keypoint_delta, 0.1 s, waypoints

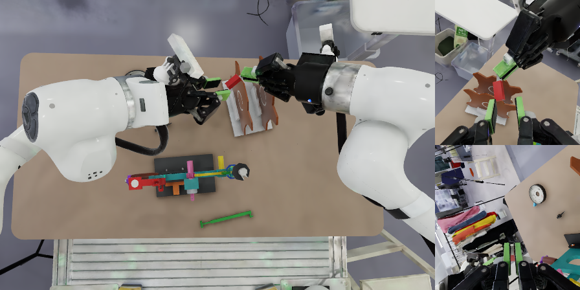R 106 639 203, -79 54 28, 43 82 -37, 3. L 41 621 166, 80 53 28, 50 -33 -81, 25. Camera 1020, 6 99 8, 100 -6 0

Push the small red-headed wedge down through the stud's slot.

R509496499503516475500506474 L517504456496502520487492529
